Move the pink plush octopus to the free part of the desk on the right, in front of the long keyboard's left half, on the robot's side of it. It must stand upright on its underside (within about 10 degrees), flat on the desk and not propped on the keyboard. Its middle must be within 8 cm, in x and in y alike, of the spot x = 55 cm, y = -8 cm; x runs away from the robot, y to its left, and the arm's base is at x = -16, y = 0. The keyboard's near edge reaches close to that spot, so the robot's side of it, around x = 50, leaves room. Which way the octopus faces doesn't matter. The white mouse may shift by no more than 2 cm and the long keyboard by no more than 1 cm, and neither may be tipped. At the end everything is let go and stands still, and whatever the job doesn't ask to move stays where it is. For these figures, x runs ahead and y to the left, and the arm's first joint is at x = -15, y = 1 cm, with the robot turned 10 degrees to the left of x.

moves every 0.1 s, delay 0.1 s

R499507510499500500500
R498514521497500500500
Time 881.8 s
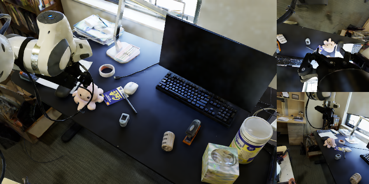C548 R443664408497598518407490536088e430555289

R497521533496500499500
R496526544495500499500
R496529549495500498500
R497531551495500498500
R497532551495500499500
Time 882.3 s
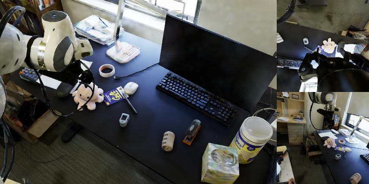C548 R441673418497599513407493536088e433557302

R497532550495500499500
R497532549495500499500
R496533548495501498500
R496533546494501498500
R496534543493500498500
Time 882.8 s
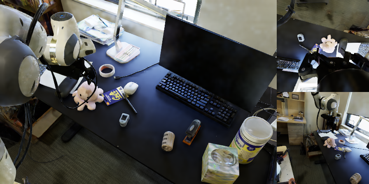C548 R439685433498600509407495536088e437565322

R497536541493500498500
R499536540493500498500
R500536535494501498500
R501534530495501498500
R502529524495501497500
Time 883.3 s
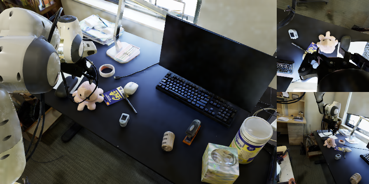C548 R437698445498600503407497536088e438575337

R503524519496501497500
R503515514497500497500
R504511510497500497500
R504509507498500498500
R504509505498501498500
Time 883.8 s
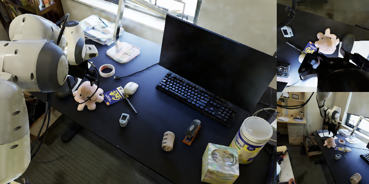C548 R437706450498600501407498535088e439582344

R504509505498501498500
R504509505498501497500
R504509505499500497500
R503510505
R503507505
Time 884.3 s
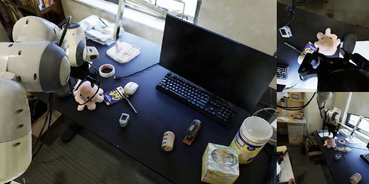C548 R437709450498600500406498535088e439584346

R503504506
R504501506
R504500506
R504500505
R504500505
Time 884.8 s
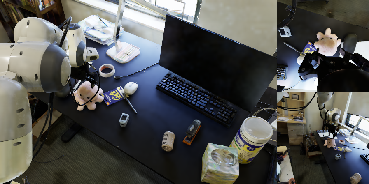C548 R437710450499600500406499535088e439585346

R503501504
R502501502
hold
hold
hold
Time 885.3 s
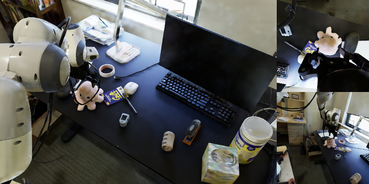C548 R438710451501600500407501536088e438586347

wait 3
R500506501
R501513502
R501520502
R501525503
R501523504
R500519506
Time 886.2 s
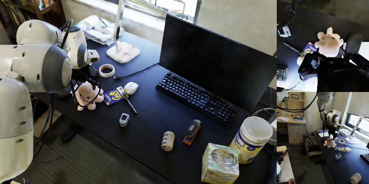C548 R438716450501600498407501536088e439588349

R500513506
R499508506
R499505506
R500503506
R500502505502501500460
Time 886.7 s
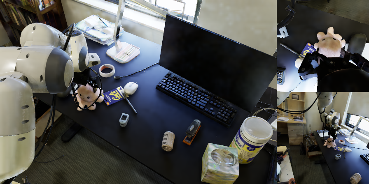C548 R438719451501600497407501535088e439591351

R500501505502501500460
R500501504502500500460
R499501504502500500460
R499502504502500500460
R500502502501500500460
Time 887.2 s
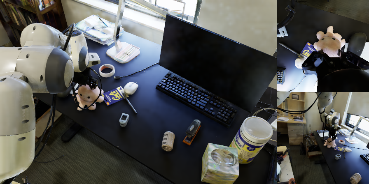C548 R438719452501600498407501536048e439591351

R500502501501500500460
R500502501501500500460
R500502501501500500460
R500502501
R500502500
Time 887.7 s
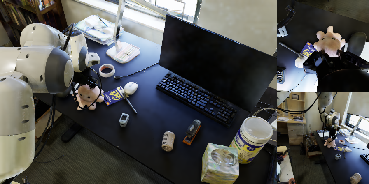C548 R438719452501600499407501536048e439591351

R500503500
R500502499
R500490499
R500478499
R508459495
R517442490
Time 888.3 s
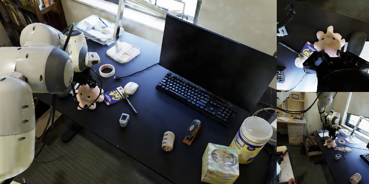C548 R439718453501600500407501536048e439589350

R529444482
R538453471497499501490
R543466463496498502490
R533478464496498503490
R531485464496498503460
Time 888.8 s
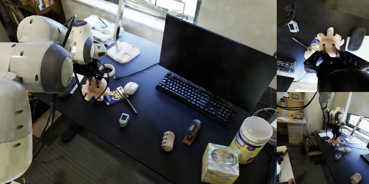C548 R453705451503600503407502538032e442583344

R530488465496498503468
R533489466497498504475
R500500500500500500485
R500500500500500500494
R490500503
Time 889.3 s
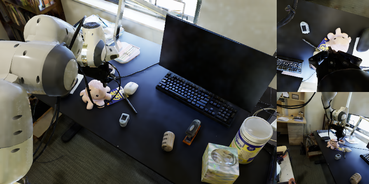C548 R462705446504600502408503538000e445581342

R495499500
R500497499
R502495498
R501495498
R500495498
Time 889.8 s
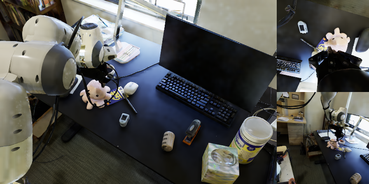C548 R461706447504600502408503538000e444581343

R499496498
R499496497
R499497497
R499497496
R498498496
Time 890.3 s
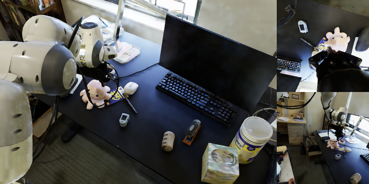C548 R461705447504600502408503538000e444581342

R498498497
R498498498
R498498498
R498499499
hold
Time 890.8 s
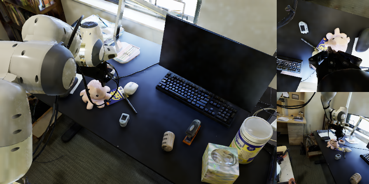C548 R461705447504600501408504538000e444581342

hold
hold
hold
hold
hold
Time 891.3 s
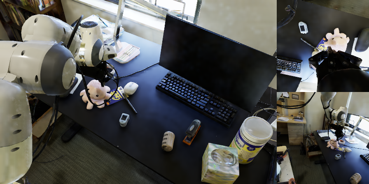C548 R461704447504600501408503538000e444581342

hold
hold
R493502504500499501540
R485502508499499502540
R479503513499499502540
R478504516498499502540
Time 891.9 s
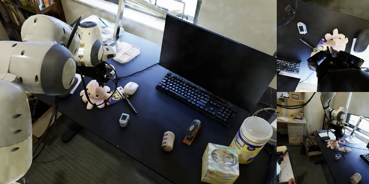C548 R457705447502600500407502537020e444581343

R480506518499499501540
R484508519499500501540
R490509517499501501540
R492509516499501500540
R494509515500502500533
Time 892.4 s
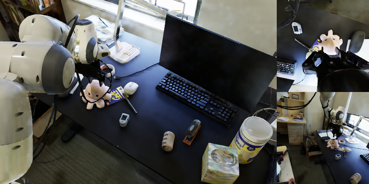C548 R451705449500600499406500535069e443583344

R493509515500502500524
R492509514500502500515
R491508514500502500506
R493508514
R495507512
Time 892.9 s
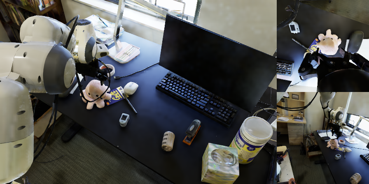C548 R448706451499600499406499534088e442584346

R498506511
R499506510
R499506509499503499500
R499506509499503499500
R500505508
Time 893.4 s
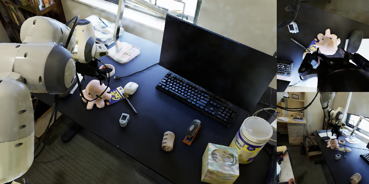C548 R448706452499600498406499535088e442586346

R501504506
R502502504
R503500501
R503499500
R503499498
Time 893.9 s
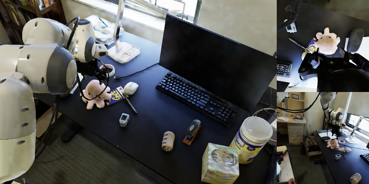C548 R447708454499600498407500537088e442588348

R502499498
R501499498
R501499498
R501499498
R501499498
R501499498
R501499498
R500499498
R500499498
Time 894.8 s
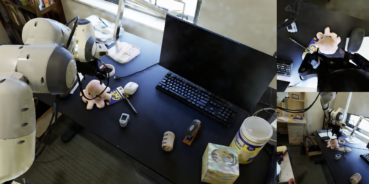C548 R448708454500600498407500536088e442588348

R500499498
R500499498
R500499498
R500499498
R500499498
R501507500
R501515502
R501524502
R501531504
R501532507
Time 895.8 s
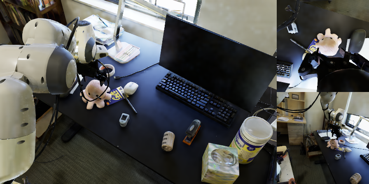C548 R448712452500600496407501536088e442589349

R501530510
R501523512503500500500
R500517512504500500500
R500511513504500500500
R500509513504500500500
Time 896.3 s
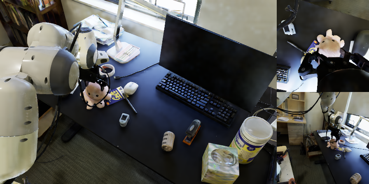C548 R448717451500600496407501536088e442591351

R500508512503500500460
R500508512503500500460
R500508512503500500460
R500508512503500500460
R500507511503500500460
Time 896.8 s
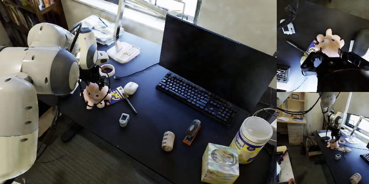C548 R448717452500600497407501536057e442591351

R501506508502500500460
R502505506501500500460
R501505505501500500460
R501505504501500500460
R501505504
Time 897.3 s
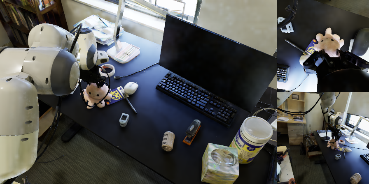C548 R448718454500600498407500536047e442592351

R501505504
R501505503
R501505503
R501494503
R501483503
R508465500
R514448496
R526448487
R535453479
R541463473497498501490
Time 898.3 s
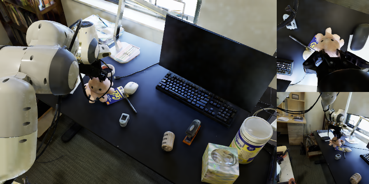C548 R455707457502600502407501538047e444589349

R543476468496498502490
R542484466496498502490
R540488466496498503490
R525489471497497503490
R524488473497497504490
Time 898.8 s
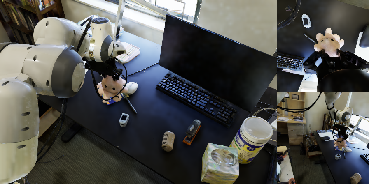C548 R473704451503600500408503538047e449586345

R525488473498497504490
R531487472498498504490
R522487475498498504490
R524487474499498504490
R525487474499498504490
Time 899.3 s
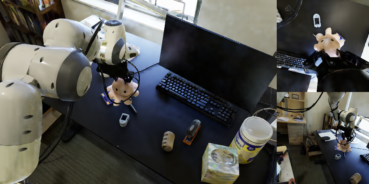C548 R487704447504600499408504538047e453585344

R530487473499498505490
R520487477499498505490
R522488477499498505490
R524488477499498505490
R529488476499498505490
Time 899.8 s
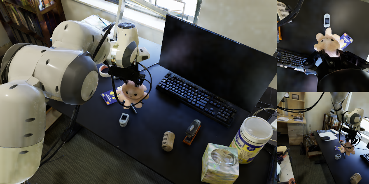C548 R500704441504600499407504538047e458585342

R520488480499498505490
R523488480500498505490
R525488481500498505490
R531488481500498505490
R522488485500498505490
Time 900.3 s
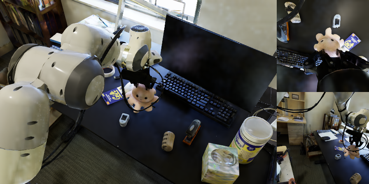C548 R513704436504600499407504538047e462585340

R524491485500498505490
R525494485499498505490
R531496484499498505490
R533506484499498506490
R531514486500498506490
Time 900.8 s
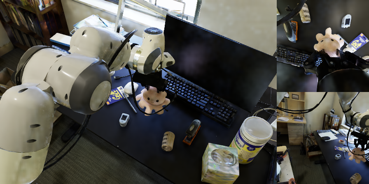C548 R527703430505600499408505538047e466587339

R525520488500498506490
R513514494500498506490
R505514499501498505490
R499512503501498504490
R497512503502498504490
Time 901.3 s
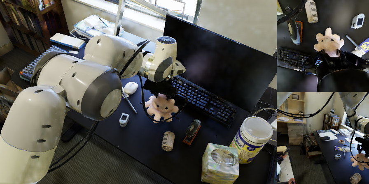C548 R534712426503600497407504538047e471592340

R498511503502498504490
R498509503502498504490
R498506503502498504490
R498504503503498503490
R498503503503498503490
